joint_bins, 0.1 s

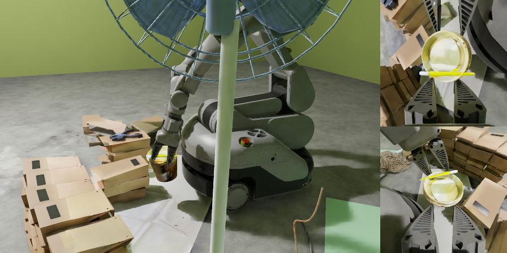R joints -29 -49 -54 -117 48 -55 -4, 426 -37 273, 32 42 -85, 79 -61 0, 62. L joints -40 31 137 -98 -31 26 -15, 503 93 265, 23 -19 -95, -88 39 -29, 62. Camera 862 1410 936, -33 -88 -34, -93 36 0

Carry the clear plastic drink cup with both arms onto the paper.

129 132 127 131 127 127 127 132 128 129 129 128 129 129 129 133
